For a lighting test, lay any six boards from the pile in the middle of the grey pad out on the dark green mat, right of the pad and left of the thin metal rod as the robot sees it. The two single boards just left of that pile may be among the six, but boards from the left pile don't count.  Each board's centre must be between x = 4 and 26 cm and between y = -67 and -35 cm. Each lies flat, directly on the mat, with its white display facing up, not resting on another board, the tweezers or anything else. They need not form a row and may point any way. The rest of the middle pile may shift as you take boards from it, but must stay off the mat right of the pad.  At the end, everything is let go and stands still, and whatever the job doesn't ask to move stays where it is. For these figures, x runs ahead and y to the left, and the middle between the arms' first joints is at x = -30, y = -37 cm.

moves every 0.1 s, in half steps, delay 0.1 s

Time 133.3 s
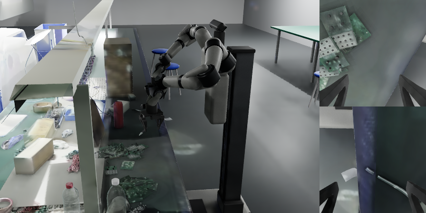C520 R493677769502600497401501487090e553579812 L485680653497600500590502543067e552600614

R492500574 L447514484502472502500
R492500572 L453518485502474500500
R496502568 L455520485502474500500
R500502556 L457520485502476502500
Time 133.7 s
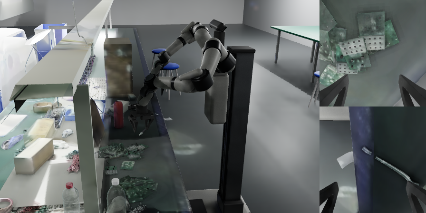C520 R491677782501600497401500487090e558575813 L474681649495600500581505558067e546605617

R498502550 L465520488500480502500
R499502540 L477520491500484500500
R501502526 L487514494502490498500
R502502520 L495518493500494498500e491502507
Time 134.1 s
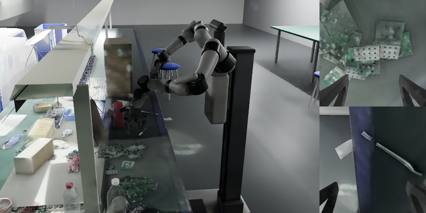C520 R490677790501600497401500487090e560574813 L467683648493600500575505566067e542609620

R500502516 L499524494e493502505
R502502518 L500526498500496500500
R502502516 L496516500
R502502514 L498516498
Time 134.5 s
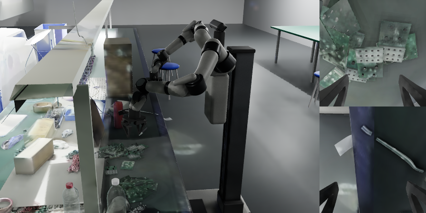C520 R490677793501600497401500487090e560574813 L466686647492600498573507568067e541610621

R501502512 L504522496
R501502512 L502520498
R503502512 L500518498
R503502510 L500520498e496498504
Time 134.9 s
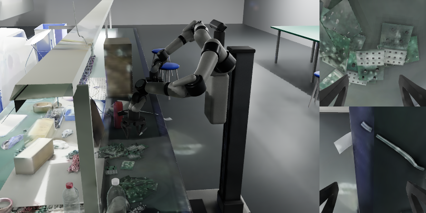C520 R489677795501600497401500487090e560574813 L466688647493600499573505568067e540611621

R503502508 L502516496e498496502
R502502504 L506510499
hold
hold
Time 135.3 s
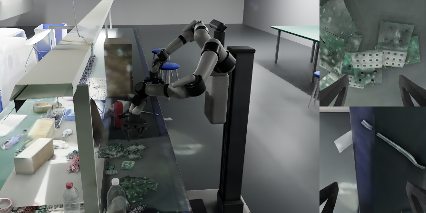C520 R489677795501600497401501487090e561574813 L467691647495600499573504569067e540611622

hold
hold
hold
hold
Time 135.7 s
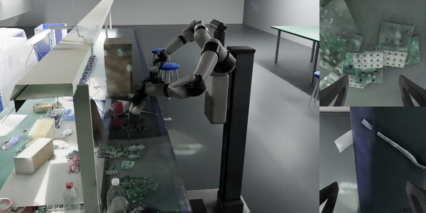C520 R490677796501600498401501487090e560574813 L467691647494600499573505569067e540612622

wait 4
L495518493500496502500
L489536491
L493546495500496500500
L500550502498498500500
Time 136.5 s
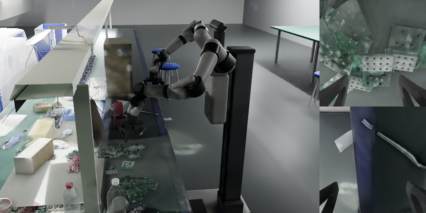C520 R490677796501600498401501487090e560574813 L464695645492600498570507571067e539614623

L498538504
L498528504
L500520502
L500518502
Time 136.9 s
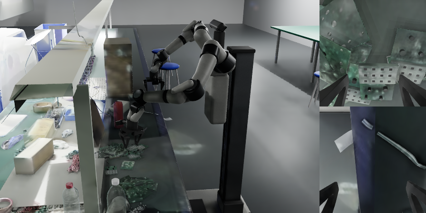C520 R490677796501600498401501487090e560574813 L463701645491600497570508571067e539618624

L500516502
L502514500
L502508502500500500479
L502504502500500500479e498494502
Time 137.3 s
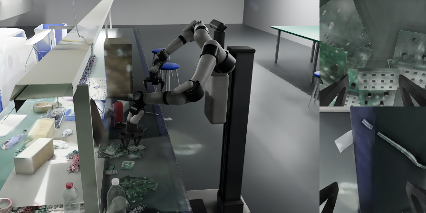C520 R490677796501600498401501487090e560574813 L463703645491600498570508571057e538619625

L502502502500500500490e496492502
L506504503500502498494
L504504502500502498494
L506504505502500498494
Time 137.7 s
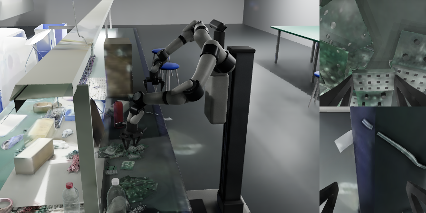C520 R490677796501600498401501487090e560574813 L463703644491600497570509571053e538618625

L514490504502500498504
L518474502
L517450514
L509434523
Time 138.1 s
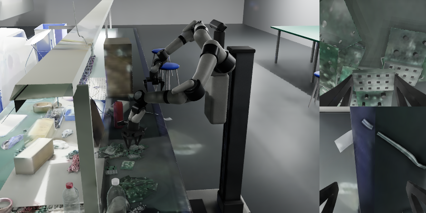C520 R490677796501600498401501487090e560574813 L467700646493600499570506571053e539617624

L495426546
L487432557
L489460541
L490480517
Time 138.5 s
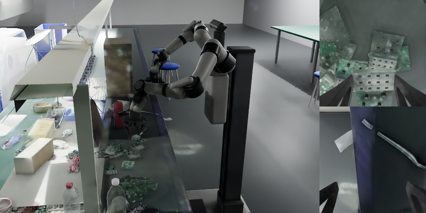C520 R490677796501600498401501487090e560574813 L466689656492600499571506570053e538614624

L496492496
L496494496
L496494496
L496492496
L498494496
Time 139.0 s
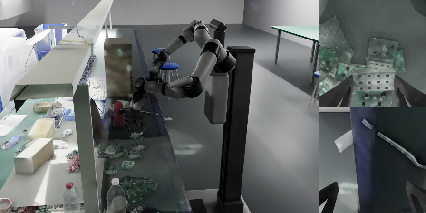C520 R490677796501600498401501487090e560574813 L466689656492600499571506570053e537614625

L498496498
hold
hold
hold
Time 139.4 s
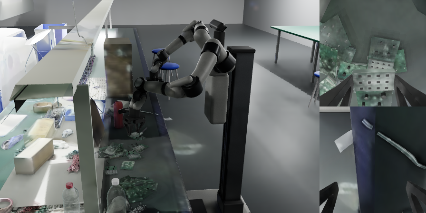C520 R490677796501600498401501487090e560574813 L466688656492600498570507571053e537614625

L503502525500504500500
L506504551500508498500
L509508578500514498500
L512510586500516498500
L509508584502514498500
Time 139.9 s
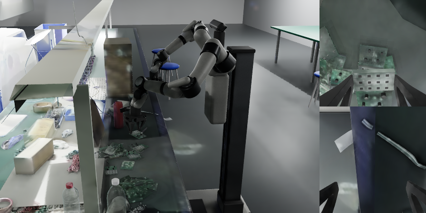C520 R490677796501600498401501487090e560574813 L468689667494600498575506566053e534615629

L506506555502510500500e481498522
L508508553500510498500e481496524
L506508557498510498500
L507506579500514498500
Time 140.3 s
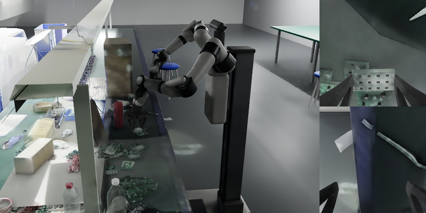C520 R490677796501600498401501487090e560574813 L469690678494600499579506561053e530617634

L509508563502510498500
L506508553500508500500
L508510555498510500500e478496536
L511510576500514498500e472494547
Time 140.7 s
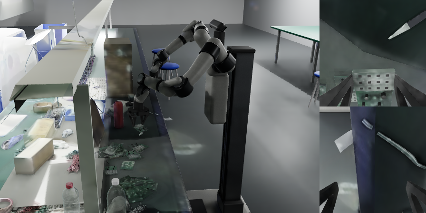C520 R490677796501600498401501487090e560574813 L471691690495600499583505556053e526618641

L507506561502510498500
L499500560502510500500
L505508563500512500500
L509510578500514498500
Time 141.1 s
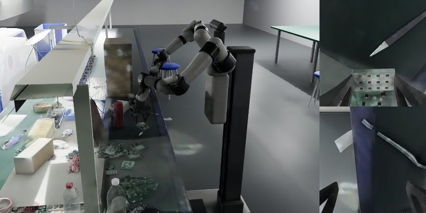C520 R490677796501600498401501487090e560574813 L472693702496600499587504550053e522618649

L509506559502510498500e481488542
L510506557502510498500e483482542
L503506561500510500500
L507506579500514500500
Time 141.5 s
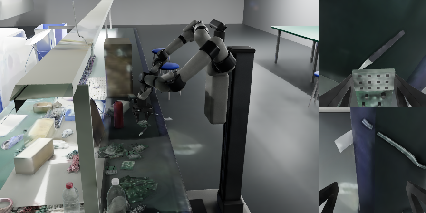C520 R490677796501600498401501487090e560574813 L474694713498600499589502545053e519617657

L507502565502512500500
L507504561502510498500
L507508563500510498500e489478559
L513510580502514498500e490474571
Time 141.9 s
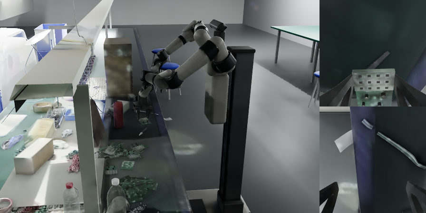C520 R490677796501600498401501487090e560574813 L476696725500600499592501538053e517615668

L504498567504512502500
L503502561502510500500
L509512561500512498500
L514512574500514498500
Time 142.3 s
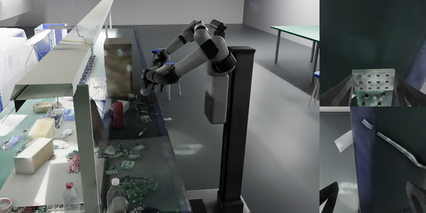C520 R490677796501600498401501487090e560574813 L476697736500600499595501532053e516612679

L511504560502510498500
L509516545502508498500
L505530529502506498500e509496541
L509532529e510498539
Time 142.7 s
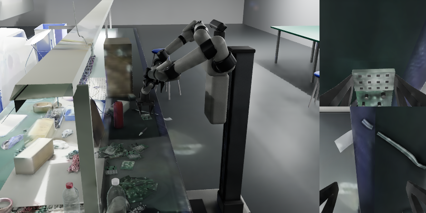C520 R490677796501600498401501487090e560574813 L477699745500600500596500527053e517611689

L507516525
L504514521502504500500
L505522511
L507526507
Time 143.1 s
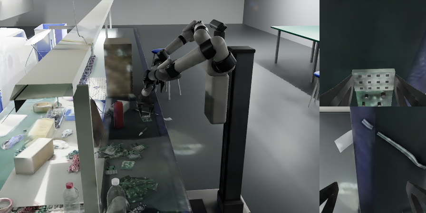C520 R490677796501600498401501487090e560574813 L477702748499600500597501526053e519611693

L507518509
L507514509
L505514507
L506516503
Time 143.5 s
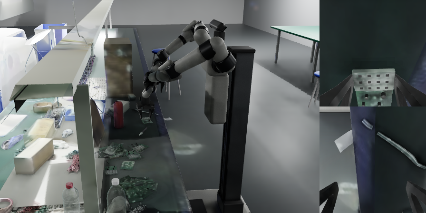C520 R490677796501600498401501487090e560574813 L477705749499600500597501526053e519612695

L506514505
L505514507
L505514507
L507512505502504498522
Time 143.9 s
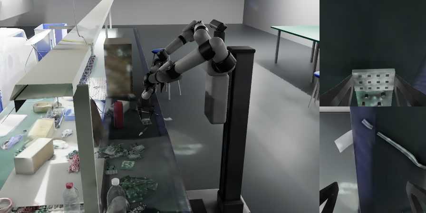C520 R490677796501600498401501487090e560574813 L477707749499600500597501526053e520613695

L506508505502504498522
L506504505500502500514
L504504502
L504504502
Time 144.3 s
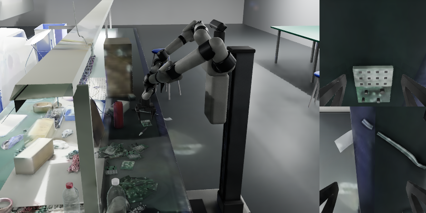C520 R490677796501600498401501487090e560574813 L477707749500600500597500525074e520613696

L504504502
L504502502
L504502502
hold
hold
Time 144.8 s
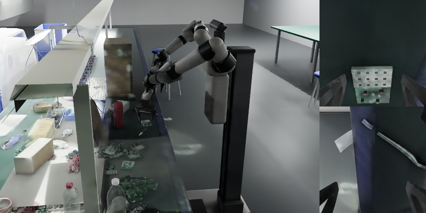C520 R490677796501600498401501487090e560574813 L478708749500600500597500525074e520613695

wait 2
L498476500
L500454500
L494434467500496500495
L486426430500490502495
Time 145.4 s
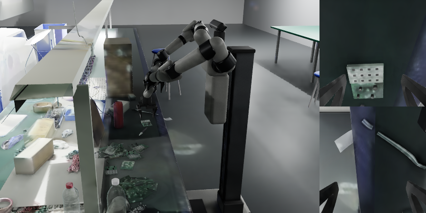C520 R490677796501600498401501487090e560574813 L480700750501600502597498523072e518611690

L480444407496488502500
L482462409496488502500
L489466422498490500500
L490474426500490500500
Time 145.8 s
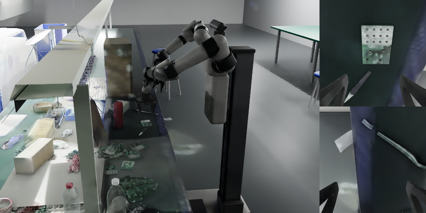C520 R490677796501600498401501487090e560574813 L479692735501600501596499529069e516607675

L487484418498488502500
L490492414498488500500e507468440
L491494416498488500500e508462445
L485490420500490504500
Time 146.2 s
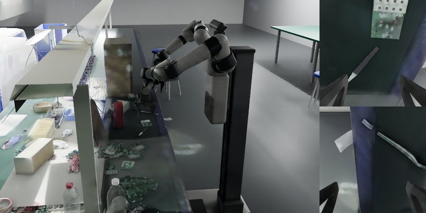C520 R490677796501600498401501487090e560574813 L478690719502600500593498536069e517604663

L489494424500490502500
L493496421500490500500
L493496421500490500500
L495496421500490500500
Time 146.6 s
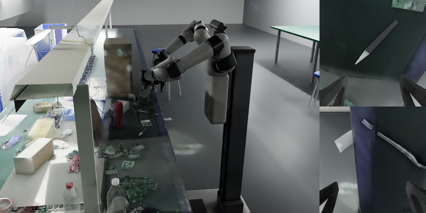C520 R490677796501600498401501487090e560574813 L476690704500600500591500542069e520600653

L495496423500490500500
L495496423500490500500
L495494423500490500500
L495494423500490500500
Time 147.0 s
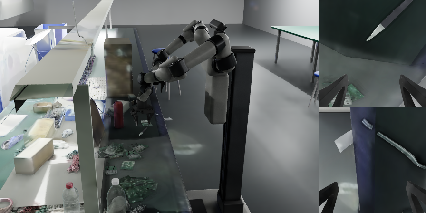C520 R490677796501600498401501487090e560574813 L476690689501600500588499548069e524596644

L493494423502490500500
L493494425502490502500
L495494423500490502500
L495494423500490500500
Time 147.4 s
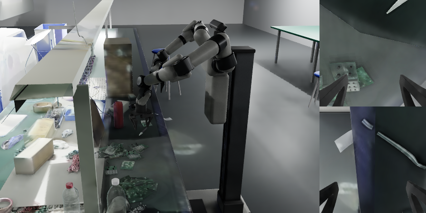C520 R490677796501600498401501487090e560574813 L475690674500600500584500554069e529593637

L493494425500490500500
L492496427500492502500
L492500433500492502500
L494502443500492500500
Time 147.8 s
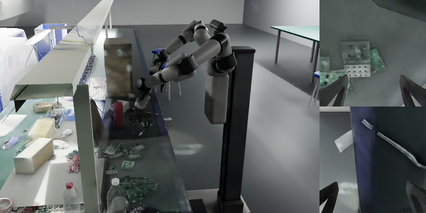C520 R490677796501600498401501487090e560574813 L475691661500600500582500558069e532591632

L495502455500494500500
L498502468
L496508479500496500500
L497512488
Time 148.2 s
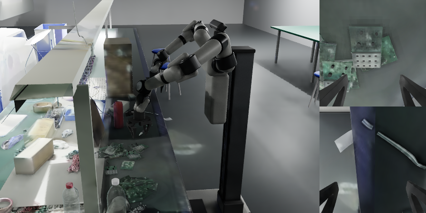C520 R490677796501600498401501487090e560574813 L474691655500600500580500560069e534590630

L495512493
L496512496
L496510496
L496510496
